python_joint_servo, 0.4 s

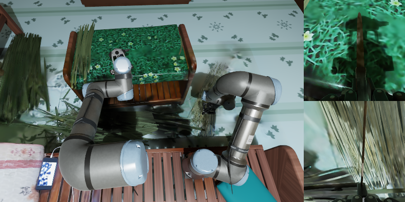R joints -110 -142 -109 -42 113 11, 426 -423 -213, -20 48 -85, -62 -74 -27, 2. L joints -86 -83 -123 -30 98 -12, 535 179 251, 55 17 -82, 31 -95 1, 18. Camera -110 14 1075, 46 -1 -89, -4 -100 -1
right.servo_j([-1.916, -2.480, -1.897, -0.725, 1.970, 0.201])
right.gripper.move(0.002)
left.servo_j([-1.503, -1.443, -2.154, -0.520, 1.709, -0.209])
left.gripper.move(0.018)

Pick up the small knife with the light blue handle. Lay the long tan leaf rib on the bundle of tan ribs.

right.servo_j([-1.946, -2.540, -1.751, -0.872, 1.937, 0.022])
right.gripper.move(0.000)
left.servo_j([-1.457, -1.509, -2.115, -0.480, 1.617, -0.075])
left.gripper.move(0.000)
